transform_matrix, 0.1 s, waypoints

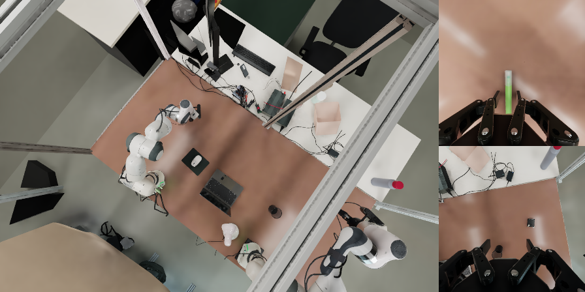R 626 -637 485, 9 -5 -99, -17 -98 3, 87. L 638 609 15, 0 0 -100, -78 -63 0, 43. Camera 455 166 1528, 7 5 -100, 59 -81 0
right matrix: 0.981 -0.170 0.095 0.626 -0.166 -0.985 -0.050 -0.637 0.102 0.034 -0.994 0.485; gripper: 0.087
left matrix: 0.631 -0.776 0.002 0.638 -0.776 -0.631 0.001 0.609 0.001 -0.002 -1.000 0.015; gripper: 0.043

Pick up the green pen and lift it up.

left matrix: 0.634 -0.773 -0.001 0.638 -0.773 -0.634 -0.002 0.609 0.001 0.002 -1.000 0.015; gripper: 0.004
